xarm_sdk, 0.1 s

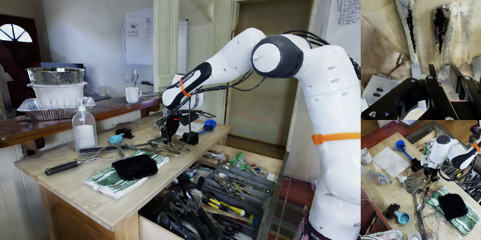R 694 -43 55, 24 5 -97, -20 98 0, 25. Camera 15 626 464, 64 -71 -30, -74 -67 2
arm.set_servo_cartesian([693.7, -43.2, 54.6, -180.0, 13.9, -168.4])
arm.set_gripper_position(244)

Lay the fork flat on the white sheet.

arm.set_servo_cartesian([692.8, -43.6, 47.6, -180.0, 13.8, -168.5])
